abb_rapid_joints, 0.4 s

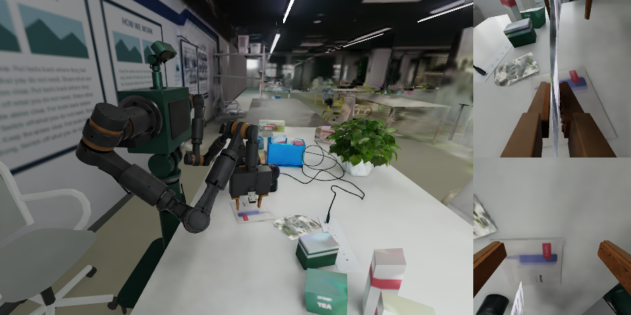R joints 146 -86 48 98 56 -128 -41, 402 -259 117, -4 8 -100, -95 -30 1, 72. L joints -90 -115 141 -118 -7 82 36, 393 -57 142, 27 -82 -50, -96 -20 -20, 6. Camera 429 -985 567, -9 94 -34, 100 10 0
T_ROB_R: MoveAbsJ [145.6,-86.2,48.0,98.2,55.5,-128.2,-41.5], vmax, fine, tool0;
T_ROB_R: g_MoveTo 71.7;
T_ROB_L: MoveAbsJ [-90.0,-115.0,141.1,-118.0,-7.0,81.9,36.4], vmax, fine, tool0;
T_ROB_L: g_MoveTo 6.2;

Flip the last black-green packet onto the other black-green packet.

T_ROB_R: g_MoveTo 72.0;
T_ROB_L: MoveAbsJ [-89.9,-115.5,140.7,-117.9,-7.2,82.3,13.2], vmax, fine, tool0;
T_ROB_L: g_MoveTo 0.9;
